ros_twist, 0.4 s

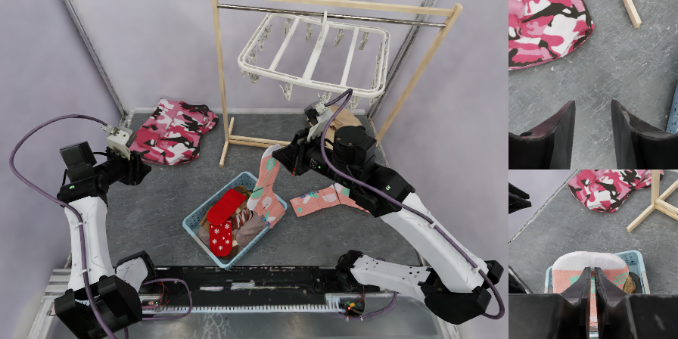R 215 -72 381, 68 70 -21, 64 -71 -30, 4. L 278 312 237, 81 -39 -43, -43 -90 1, 32. Camera -193 1 891, 57 -2 -82, -1 -100 2

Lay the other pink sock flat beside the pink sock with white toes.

right_twist: {linear: {x: -0.002, y: 0.002, z: 0.000}, angular: {x: 0.00, y: 0.00, z: 0.00}}
right_gripper: {position: 0.000}
left_twist: {linear: {x: 0.000, y: 0.000, z: 0.000}, angular: {x: 0.00, y: 0.00, z: 0.00}}
left_gripper: {position: 0.031}
